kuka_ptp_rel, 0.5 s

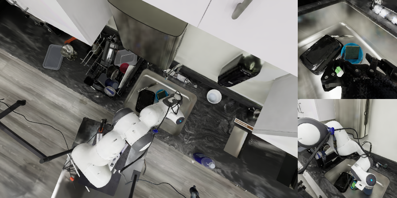R joints -30 52 -8 -103 80 134 33, 560 -283 88, 51 42 -75, 65 -76 2, 85. Camera 304 -224 1346, 16 5 -99, 31 -95 0

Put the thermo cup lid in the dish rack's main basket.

PTP_REL {A1 0.29, A2 0.21, A3 -0.16, A4 0.14, A5 0.19, A6 -0.07, A7 -0.01}
